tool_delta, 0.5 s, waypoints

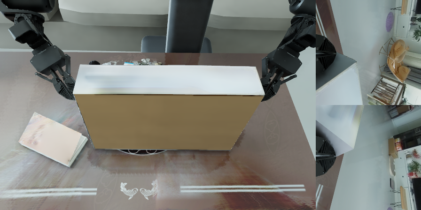R -219 558 380, 56 39 -73, -83 24 -51, 0. L 309 556 384, -53 38 -76, -85 -24 47, 0. Camera 864, 3 84 54, 100 -3 0

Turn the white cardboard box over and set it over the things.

R505491503503502500500 L501513501497501499500
